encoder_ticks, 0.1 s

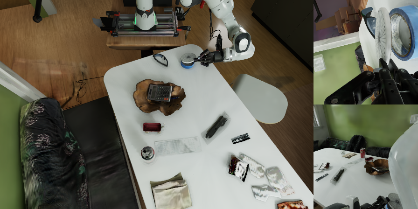R joints 57 73 5 -57 -37 60 80, 360 336 71, -3 -97 -23, 20 22 -95, 9. Camera 1101 66 878, -45 1 -89, 1 100 0
2696,2880,2109,1396,1631,2732,2953,9

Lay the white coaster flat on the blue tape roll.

2695,2881,2110,1397,1631,2745,2953,0
